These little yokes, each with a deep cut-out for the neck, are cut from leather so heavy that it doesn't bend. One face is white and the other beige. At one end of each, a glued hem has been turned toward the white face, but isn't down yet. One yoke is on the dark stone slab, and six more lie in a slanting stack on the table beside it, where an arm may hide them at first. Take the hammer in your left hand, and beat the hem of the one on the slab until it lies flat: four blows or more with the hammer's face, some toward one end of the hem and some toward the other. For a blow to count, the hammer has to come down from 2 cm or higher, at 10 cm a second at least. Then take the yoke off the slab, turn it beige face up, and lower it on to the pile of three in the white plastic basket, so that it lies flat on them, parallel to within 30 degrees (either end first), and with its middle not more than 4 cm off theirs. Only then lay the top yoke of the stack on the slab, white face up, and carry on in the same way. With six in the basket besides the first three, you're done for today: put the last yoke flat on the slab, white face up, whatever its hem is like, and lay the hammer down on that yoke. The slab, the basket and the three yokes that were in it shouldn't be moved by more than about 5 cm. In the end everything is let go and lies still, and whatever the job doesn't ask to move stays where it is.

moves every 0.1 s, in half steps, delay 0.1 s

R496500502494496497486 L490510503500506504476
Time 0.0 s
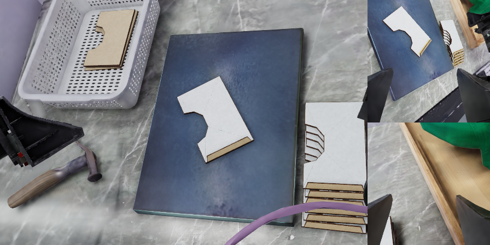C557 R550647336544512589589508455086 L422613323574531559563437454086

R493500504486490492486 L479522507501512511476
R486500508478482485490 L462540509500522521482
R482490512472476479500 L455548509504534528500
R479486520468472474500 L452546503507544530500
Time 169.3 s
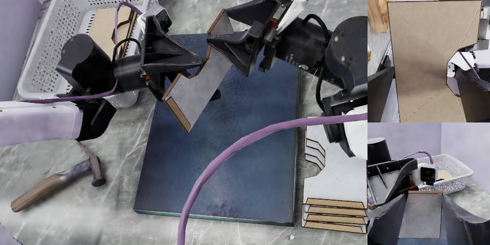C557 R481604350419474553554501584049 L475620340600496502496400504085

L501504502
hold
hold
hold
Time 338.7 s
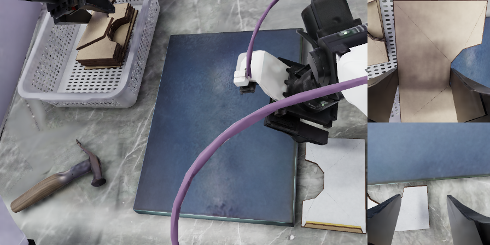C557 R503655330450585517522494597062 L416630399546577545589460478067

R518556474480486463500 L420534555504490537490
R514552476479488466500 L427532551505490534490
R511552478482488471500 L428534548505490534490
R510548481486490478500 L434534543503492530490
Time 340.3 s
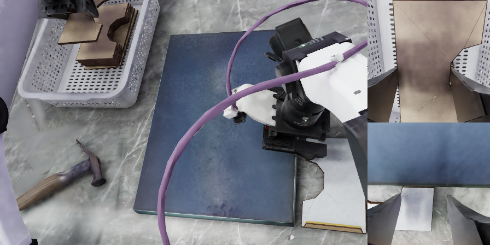C557 R506669327470595505514500599062 L398643413511584553599498483067

R501504490 L489490513507498501490
R499502494 L490492510
L493492508
L492490507
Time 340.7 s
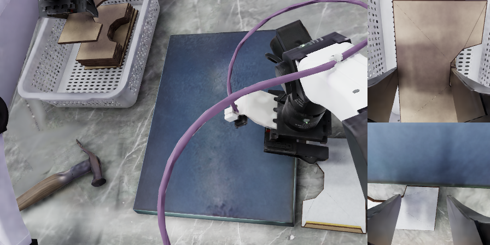C557 R506669326471596502513501599062 L397644414511583554599498483067

L495490507
L496490505
L496490502
L496492500
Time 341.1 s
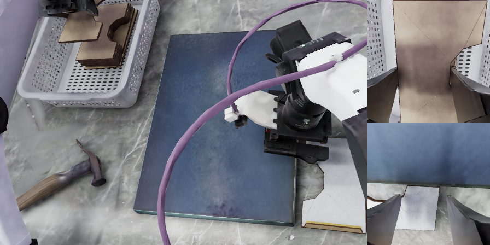C557 R506669326471596502513501599062 L397643415511582556599499483067

L496492500
L497494499
L497494499
L500496500
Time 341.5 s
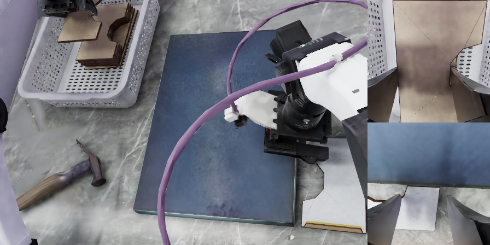C557 R506669326471596502513502599062 L397643415510582556599499484067

hold
hold
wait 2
R502504499502504499500 L501524502
R503510496502510499500 L503544505
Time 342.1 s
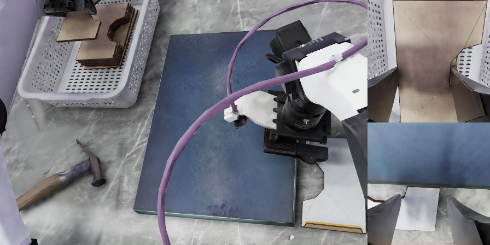C557 R506669326470596502513502599062 L397642415510582556599499484067

R501512497502510499500 L503564510
R501510502503508501500 L503566514
R500504509505506502500 L503556519
R501504511505504502500 L504552520
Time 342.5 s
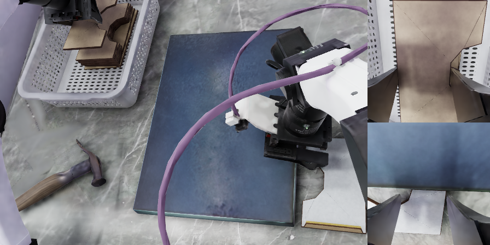C557 R506671325471596502515503599062 L397651415510583555599499484067

R500502509 L504540516
R500502509 L503538514
R502502508 L503542510
R501504506 L504546507
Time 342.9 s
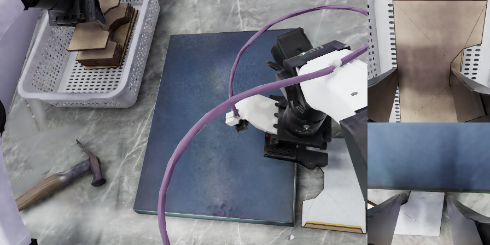C557 R506671325470595502515502599062 L397652417511581558599499484067

R503506505 L503552505
R503506505 L503552505
R501506506 L502552504
R501508506 L503552501493500499490
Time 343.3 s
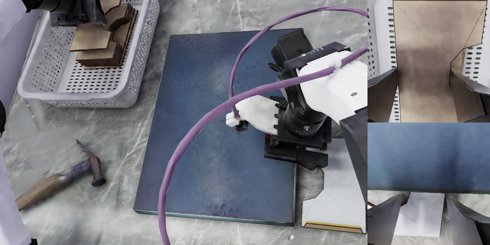C557 R506672325470595502515502599062 L397654418511580559599499484067

R501510506 L502550499493500499490
R501510506 L502546499493500499490
R501510506 L502546499493500499490
R503510505 L501546497491500500490
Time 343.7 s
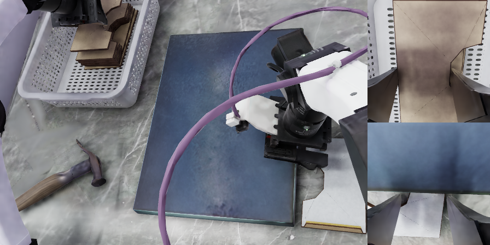C557 R506672325470595502515502599062 L397654418511580559599499484067

R501510506 L501544497491500500490
R501510506 L501540497491500500490
R503510505 L501524497
R501510506 L500504500
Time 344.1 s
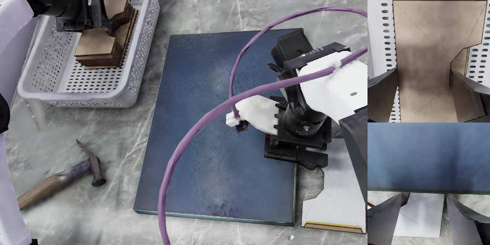C557 R506672325470595502515502599062 L397660417510582556599499484067

R501510506
R503510505
R501510506
R501510506
R503510505
R503510505
R502508508502504499460 L500500500500500500514
R503508510502504499460 L500500500500500500509
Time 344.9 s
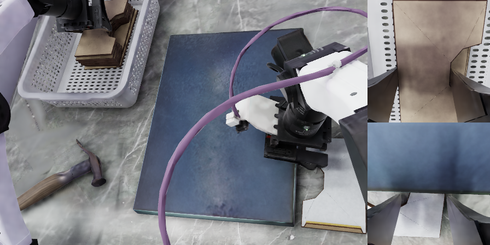C557 R506672325470595503515502599051 L397660418511582556599499484067

R504508507502504499460 L500500500500500500509
R505508504500502500460
R503508505502502499460 L497484495
R505508504502502499460 L497466490
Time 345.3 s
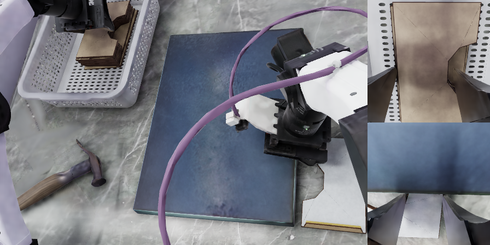C557 R506672325470595503516501599050 L398660418512582556599498483076

R505494504 L495438482500502500500
R505482504 L496410475500506500500
R505476504 L496404475500506500500
R507446505500504500490 L494370469501514497500
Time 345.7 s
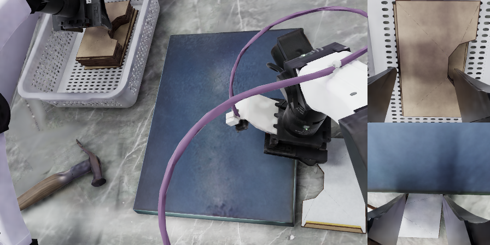C557 R506672325470595503516501599050 L397656417511583555599498483076

R509414504502506499490 L498342462500522496500
R507416508502506499490 L502364462500522496500
R492404518504510500490 L501382443495526496500
R482402521504516498490 L503430414484532495500
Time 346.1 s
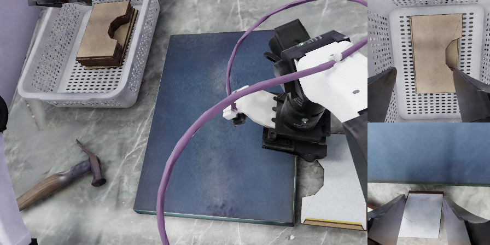C557 R505666326471596502517503599050 L395634417516578560597498477076

R464414533504520498490 L501456388479536495500
R448436542504522498490 L499456382487536493500
R444462540500522496490 L498458378494532494500
R446482539498524492490 L501452385502532492500
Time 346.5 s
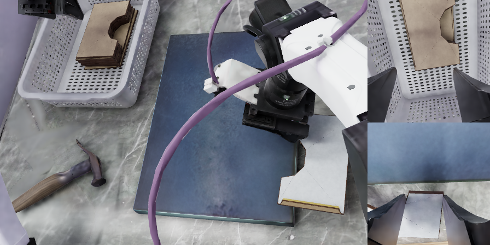C557 R497657332469595506523502597050 L393635401524586544593492465076

R447482545500528491490 L504456402510532493500
R446476552503530494490 L505470409511532492500
R460472544506526494490 L505478434510526493500
R462474543505526497490 L506482431509524491500
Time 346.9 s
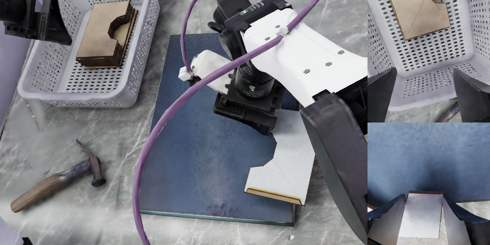C557 R487658338471596506533504594050 L392633386531586540589490455076

R459474545504526495490 L505482429509526491500
R444474556507526496490 L504490407507528492500
R456474545507522496490 L506482424507524492500
R463480536505522497490 L507484425510524493500
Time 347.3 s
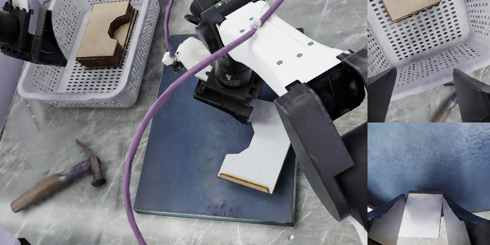C557 R479659345472596509541503591050 L390635376536586537584488448076

R468482533505522497490 L507494421509526491500
R463484545507524496490 L504510402504528491500
R470486537507520496490 L505502422504524491500
R479494525507516496490 L507500425506526490500
